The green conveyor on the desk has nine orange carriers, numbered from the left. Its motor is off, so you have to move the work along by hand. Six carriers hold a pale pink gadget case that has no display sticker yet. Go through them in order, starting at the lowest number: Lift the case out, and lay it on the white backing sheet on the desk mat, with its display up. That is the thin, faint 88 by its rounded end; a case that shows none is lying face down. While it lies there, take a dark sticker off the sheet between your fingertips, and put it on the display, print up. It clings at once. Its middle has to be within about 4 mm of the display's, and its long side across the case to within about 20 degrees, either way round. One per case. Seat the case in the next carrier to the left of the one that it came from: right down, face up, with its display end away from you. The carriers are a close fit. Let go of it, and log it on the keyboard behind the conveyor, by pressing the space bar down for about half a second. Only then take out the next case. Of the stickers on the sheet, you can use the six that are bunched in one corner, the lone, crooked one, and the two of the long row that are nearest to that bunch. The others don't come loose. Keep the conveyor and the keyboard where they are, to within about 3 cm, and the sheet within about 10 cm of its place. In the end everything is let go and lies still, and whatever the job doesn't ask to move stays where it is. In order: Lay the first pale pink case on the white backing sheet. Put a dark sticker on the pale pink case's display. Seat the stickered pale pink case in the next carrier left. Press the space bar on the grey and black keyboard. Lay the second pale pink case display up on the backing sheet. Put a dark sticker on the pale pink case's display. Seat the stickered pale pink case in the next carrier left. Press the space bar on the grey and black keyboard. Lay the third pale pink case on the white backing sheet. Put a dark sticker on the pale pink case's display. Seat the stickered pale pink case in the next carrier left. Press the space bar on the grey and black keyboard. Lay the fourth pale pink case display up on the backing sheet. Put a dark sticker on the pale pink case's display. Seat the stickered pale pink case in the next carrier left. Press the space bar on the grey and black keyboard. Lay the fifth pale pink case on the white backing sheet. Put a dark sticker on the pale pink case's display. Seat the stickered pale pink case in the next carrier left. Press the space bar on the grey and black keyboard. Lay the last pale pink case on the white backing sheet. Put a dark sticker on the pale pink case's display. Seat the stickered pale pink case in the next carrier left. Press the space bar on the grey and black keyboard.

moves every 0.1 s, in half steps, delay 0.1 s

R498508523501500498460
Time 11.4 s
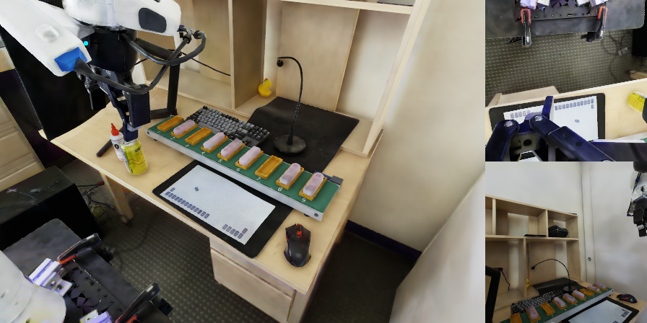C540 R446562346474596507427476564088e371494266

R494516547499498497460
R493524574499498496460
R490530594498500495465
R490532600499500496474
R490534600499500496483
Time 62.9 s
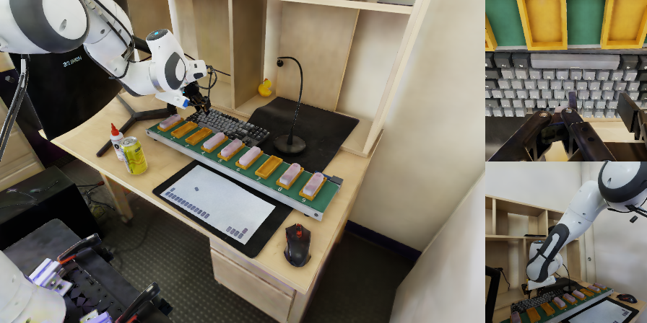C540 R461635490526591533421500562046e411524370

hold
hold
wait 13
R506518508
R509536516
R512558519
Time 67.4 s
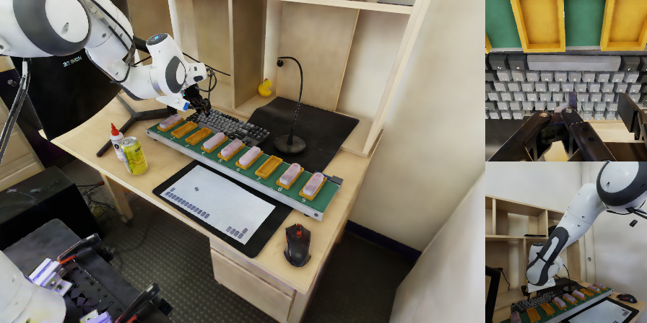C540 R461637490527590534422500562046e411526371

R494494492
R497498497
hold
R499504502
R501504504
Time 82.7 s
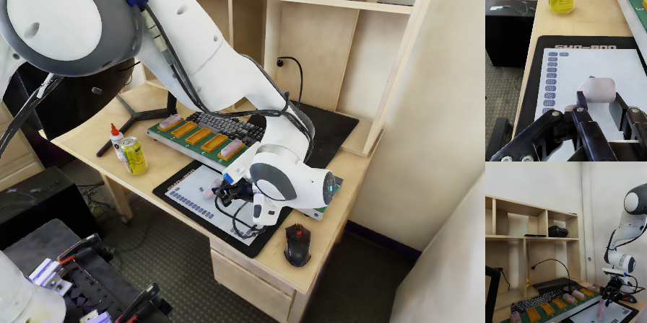C540 R482643390431552550559501580029e450519337

R524580474488492479490
R516576478488492481490
R511570481489492483490
R507562481488490485490
R504550482491490488490
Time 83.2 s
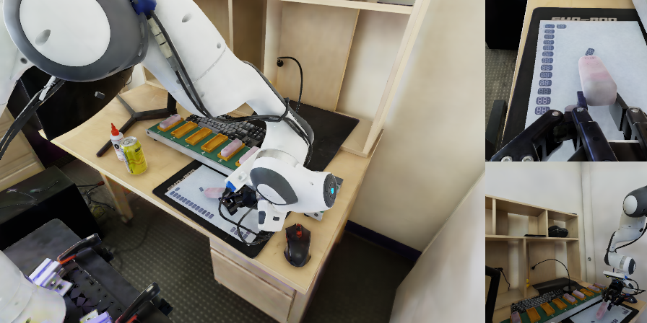C540 R485651388435559548560500580029e451521338

R499534485493490489490
R496522488493490489490
R494518487495490490490
R495518485494492492490
R495516483494492492490
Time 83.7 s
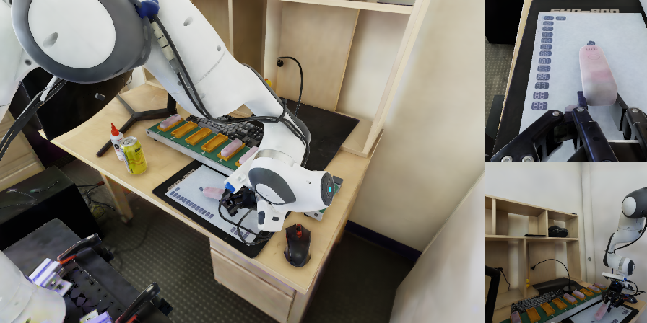C540 R485652389436560547559500581029e450522340

R498516482494492492490
R498516480494492492490
R498516480494492492490
R496514482496494492490
R495512483498494495490
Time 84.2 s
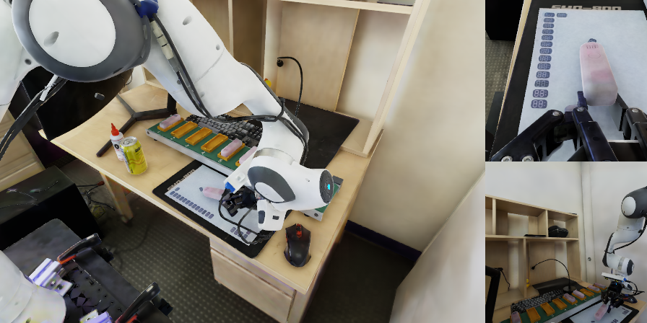C540 R486653388436562545558500582029e450522340

R495508485
R493504489
R496500494
R496498499
R499496504
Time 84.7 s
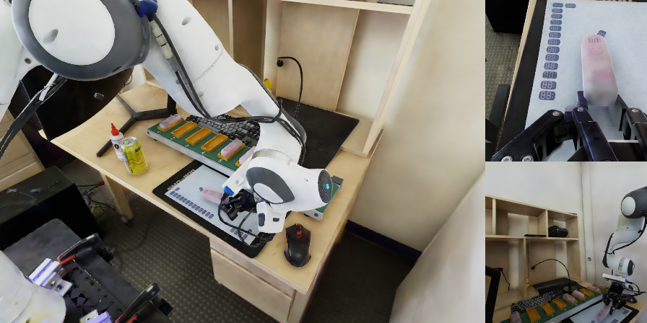C540 R485655386436564543556500583029e450522341

R499494504
R499494504
R499494504
R499494504
R499494504
R499494504
R499494504
R499494504
R501494504
R501496504
R501496504
R501496504
R501494504500502500514
R501494504500502500507
R501494503499502502507
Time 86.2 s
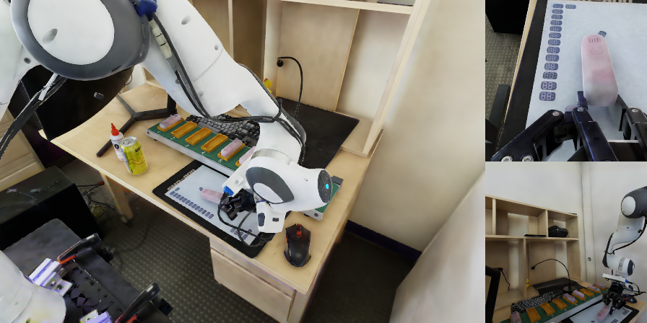C540 R485655386436564543556500583034e449521340

R499494502
R500482500495502496500
R500470500491502488500
R501460498481502476500
R500458494472502465500
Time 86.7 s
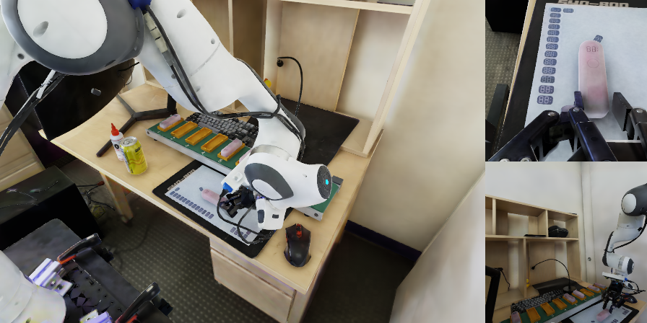C540 R486652387439567543557498582035e446517340

R495460490468500459500
R488464485465500456500
R481478474465502456500
R476492464466504456500
R473502457466506456500
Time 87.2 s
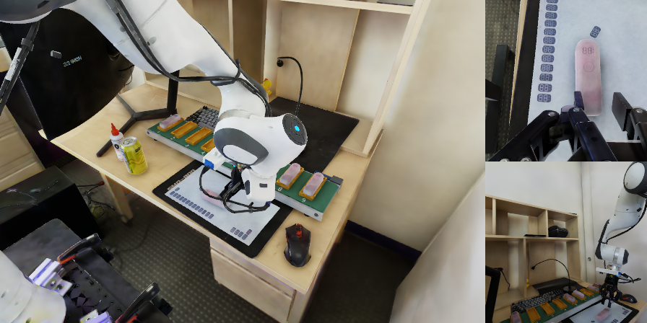C540 R485646387461588528556499583035e431505341

R473508450466506456500
R480504459477504469500
R484502467478504471500
R492500468480504474500
R498500470480504474500
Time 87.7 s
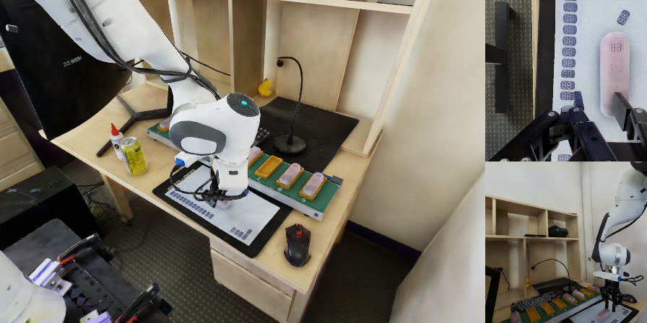C540 R480648381481597513558500582035e420498340

R499498478486502478500
R498498480488502481500
R501498479486502478500
R502500477485504478500
R500500481485504478500
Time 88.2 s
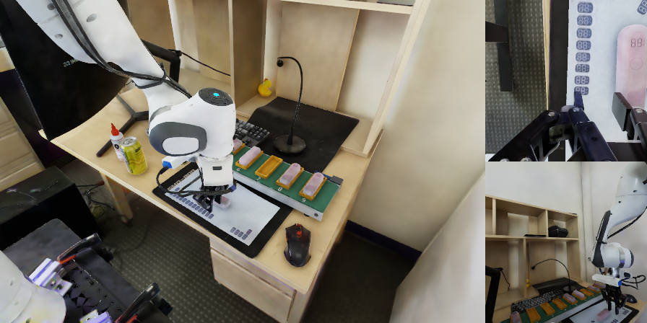C540 R478649378493600504559501581035e415496340

R502498488491502484500
R507496492495502490500
R513494494498502493500
R517492493
R518492496
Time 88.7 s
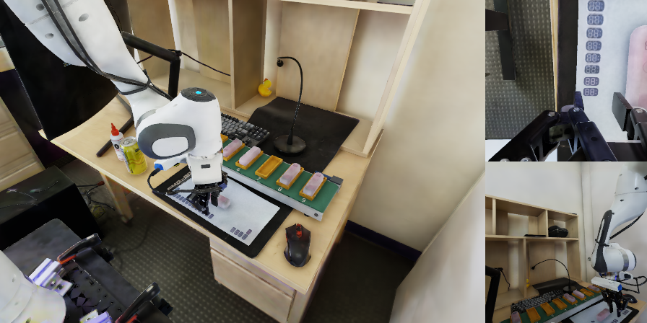C540 R476650377498600501560500580035e412496341

R516492497
R511494500
R506496500
hold
hold
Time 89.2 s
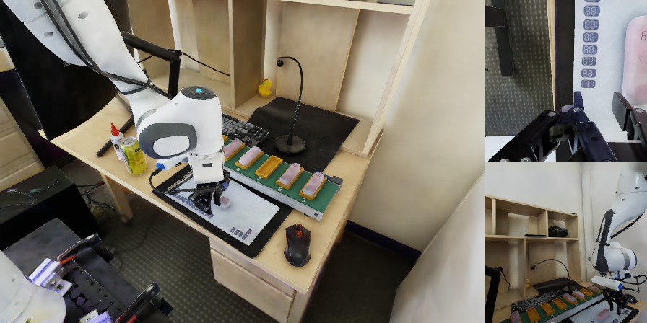C540 R478649376500600500560499580035e412496340

hold
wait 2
R499516497497500501495
R497528497497500501495
R495534496
R498540499
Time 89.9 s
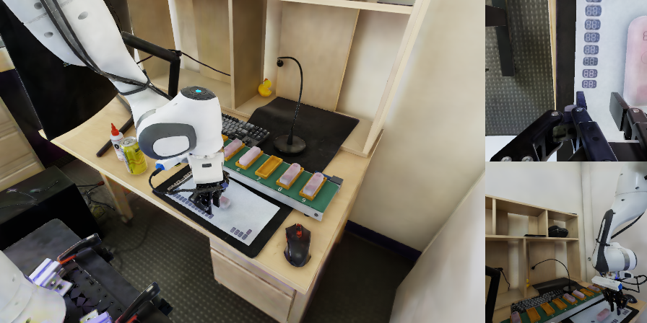C540 R477650376500600500560500580030e412496341

R500540500
R504538501
R505536504
R507530505
R508524507
